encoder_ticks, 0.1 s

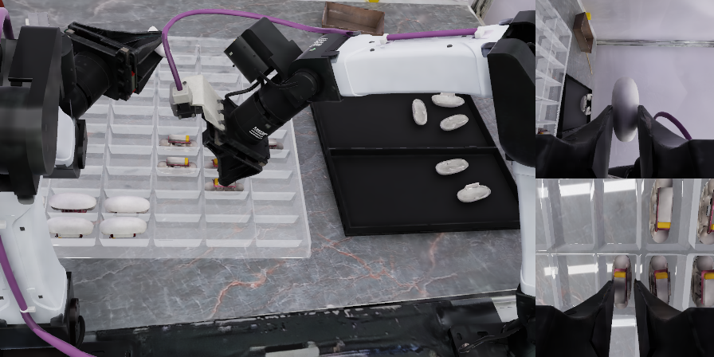R joints 49 121 87 -29 -21 -33, 279 86 43, 0 57 -82, 100 -3 -2, 20. L joints -1 93 27 65 29 -89, 391 187 182, 87 -50 -2, 2 0 100, 22. Camera -266 190 713, 61 -20 -77, -12 -98 16
2605,3420,3042,1718,1805,1667,20,2042,3110,2353,2790,2381,1030,22

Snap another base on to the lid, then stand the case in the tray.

2605,3390,3040,1718,1794,1674,19,2040,3113,2354,2791,2381,1031,0
